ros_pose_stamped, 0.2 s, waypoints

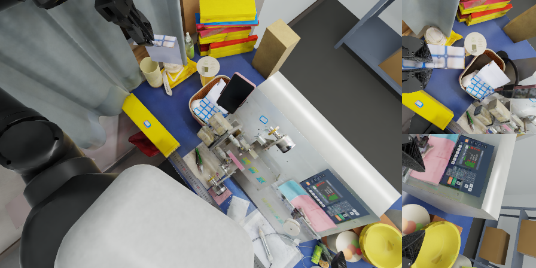R 378 -448 221, 76 30 -58, 39 -92 2, 92. L 320 419 376, 24 -26 -93, -75 -66 -1, 8. Camera 174 23 857, 15 18 -97, 76 -65 0
right_pose: {position: {x: 0.3779, y: -0.4478, z: 0.2213}, orientation: {x: -0.870, y: -0.181, z: -0.451, w: 0.081}}
right_gripper: {position: 0.0924}
left_pose: {position: {x: 0.3202, y: 0.4186, z: 0.3757}, orientation: {x: 0.896, y: -0.405, z: 0.167, w: 0.069}}
left_gripper: {position: 0.0084}

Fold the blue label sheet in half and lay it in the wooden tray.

left_pose: {position: {x: 0.3236, y: 0.4529, z: 0.3757}, orientation: {x: 0.896, y: -0.407, z: 0.164, w: 0.075}}
left_gripper: {position: 0.0000}
